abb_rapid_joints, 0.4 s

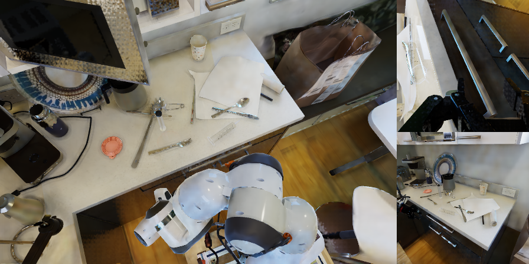R joints 10 20 43 -142 -67 96 64, 358 148 -25, 46 -77 -45, -36 30 -88, 53. Camera 108 236 1030, 40 -15 -90, -35 -94 0
MoveAbsJ [10.2,19.6,43.4,-142.3,-67.3,95.7,63.9], vmax, fine, tool0;
g_MoveTo 52.5;

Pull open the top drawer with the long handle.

MoveAbsJ [21.3,37.3,32.7,-140.9,-88.0,80.8,73.1], vmax, fine, tool0;
g_MoveTo 52.2;
